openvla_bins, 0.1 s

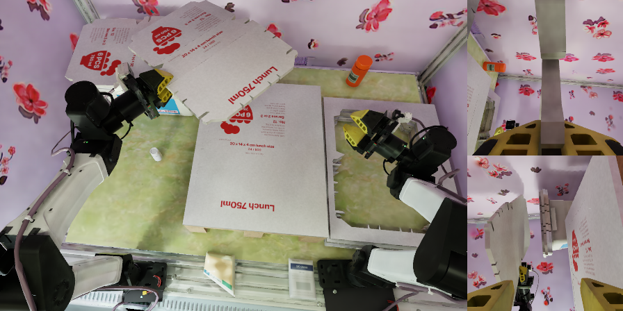R 303 -87 693, -72 -60 33, 2 46 89, 46. L -146 -176 613, 73 -62 26, -9 -47 -88, 8. Camera 803, -2 -41 -91

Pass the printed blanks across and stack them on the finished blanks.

133 133 133 129 131 132 125 120 123 129 128 123 117 0
